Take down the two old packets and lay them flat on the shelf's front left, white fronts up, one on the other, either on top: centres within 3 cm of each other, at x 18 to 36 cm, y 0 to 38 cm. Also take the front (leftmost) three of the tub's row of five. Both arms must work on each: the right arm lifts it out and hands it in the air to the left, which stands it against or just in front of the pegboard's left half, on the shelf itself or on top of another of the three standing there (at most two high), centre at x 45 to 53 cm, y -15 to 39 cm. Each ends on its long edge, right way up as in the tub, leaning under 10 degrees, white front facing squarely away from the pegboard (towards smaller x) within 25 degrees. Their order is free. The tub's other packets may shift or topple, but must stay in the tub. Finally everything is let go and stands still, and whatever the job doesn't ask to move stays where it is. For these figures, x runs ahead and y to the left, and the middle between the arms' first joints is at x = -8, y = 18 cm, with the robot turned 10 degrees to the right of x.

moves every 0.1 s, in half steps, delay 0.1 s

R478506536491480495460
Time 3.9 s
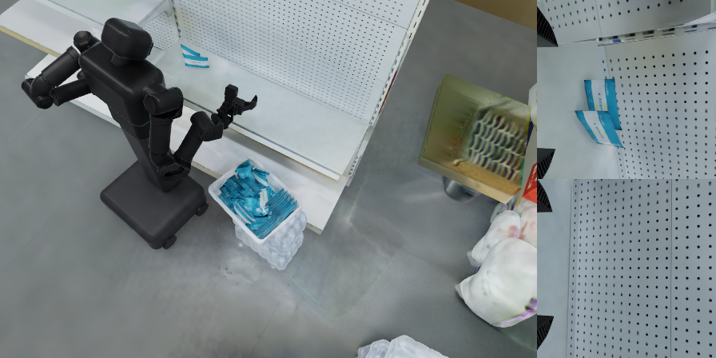C562 R482870560542528586590501456094e399889469 L355902631571527565567503425095e257852533

R456514571481460489460
R446520586476452488460
R446520586476450488460e632456473
R446518586476450488474e644448490
R446520586476452488484
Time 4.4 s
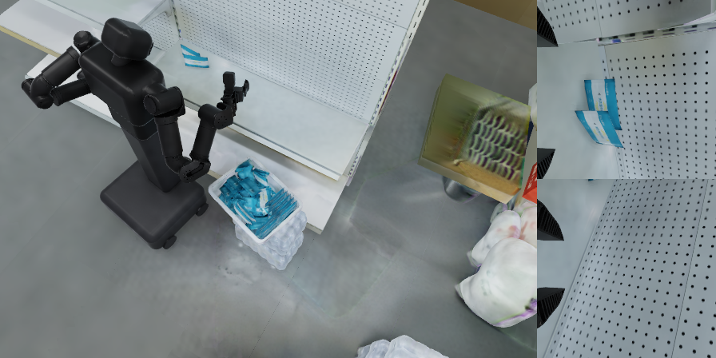C562 R469874580510543590599485496039e424880465 L355902631571527565567503425095e257852533

R446518586476452488493
R446518586476450488500
R449518585475450487500
R449518585475452487500
R451516584475452487500
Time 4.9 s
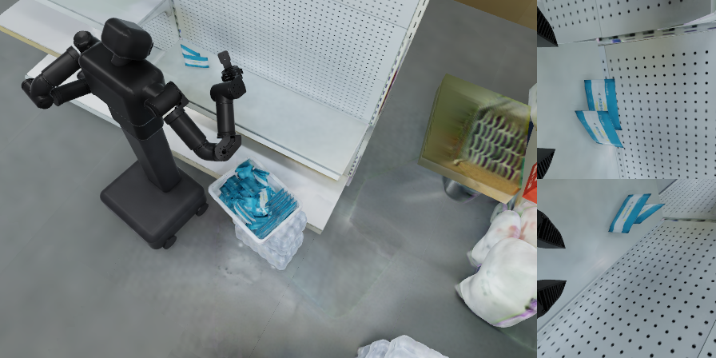C562 R455879602478562575588479543032e456865481 L355902631571527565567503425095e257852533

R452516585478452486500
R452514588478452486500
R448516587475452487500
R451514587476452485500
R454516586478452486500
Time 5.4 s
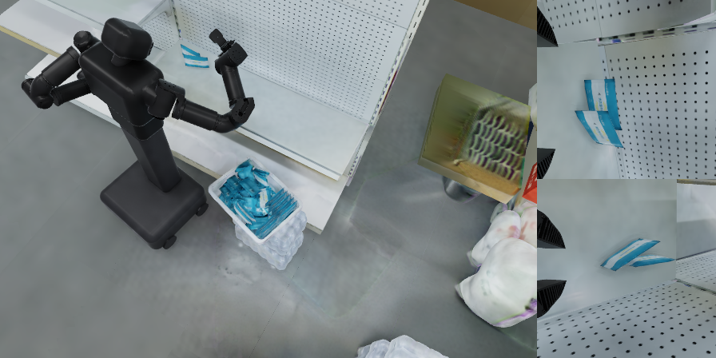C562 R441884624459580544556484581032e466853515 L355902631571527565567503425095e257852533

R455522585478452486500
R452528585475454487500
R451544574479462488500
R452556564483468489500
R459568539487482494500
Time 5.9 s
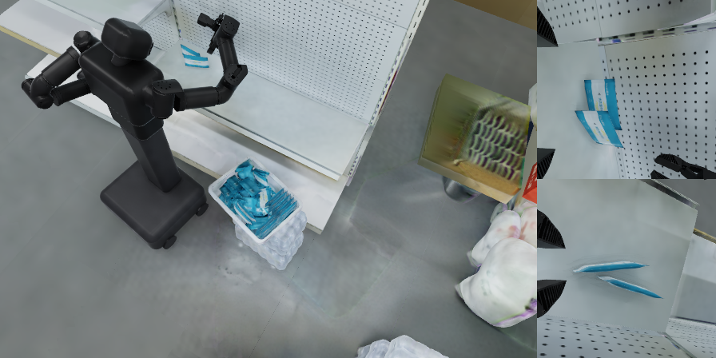C562 R427893643457589511518497598032e458846547 L355902631571527565567503425095e257852533

R464570524493492496500
R485546508e486498517
R493516499e499490507
R507498501
hold
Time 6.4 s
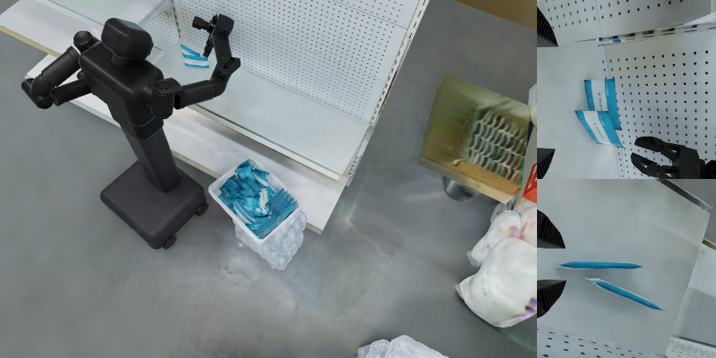C562 R422902646458590507515500599032e451846556 L355902631571527565567503425095e257852533

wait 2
R493518502
R485534506
R480546502
R480546502
R482544500
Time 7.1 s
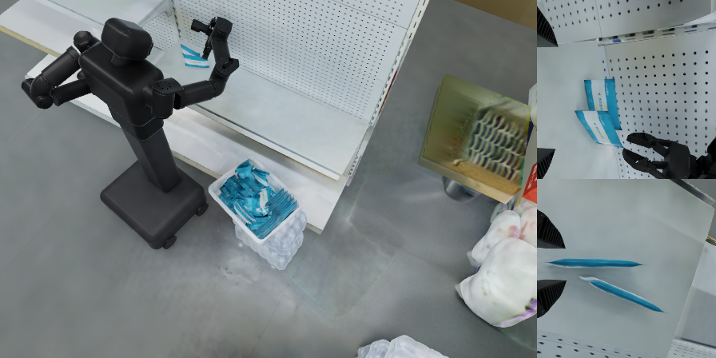C562 R419909648458590507515499599032e449848557 L355902631571527565567503425095e257852533

R482540500
R490524499497500500468e496500505
R497510497497500500468e500492503
R503500500501500498478
R501500498500500500492
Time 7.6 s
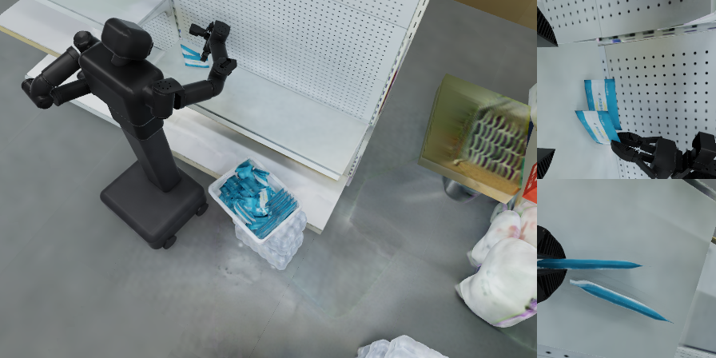C562 R417914648458591506515500599009e447849558 L355902631571527565567503425095e257852533

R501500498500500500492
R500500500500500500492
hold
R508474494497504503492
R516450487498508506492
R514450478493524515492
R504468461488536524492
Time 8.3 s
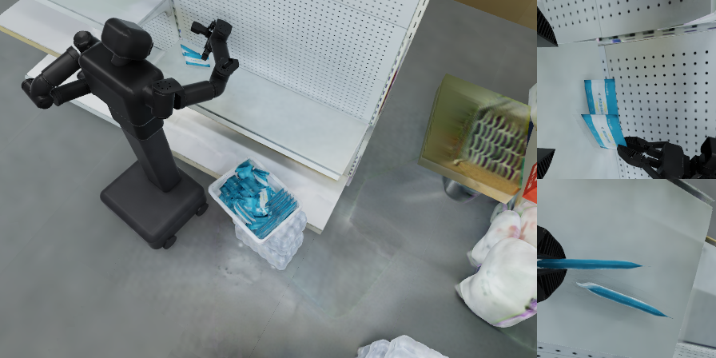C562 R419907645454588507524505597009e451849554 L355902631571527565567503425095e257852533

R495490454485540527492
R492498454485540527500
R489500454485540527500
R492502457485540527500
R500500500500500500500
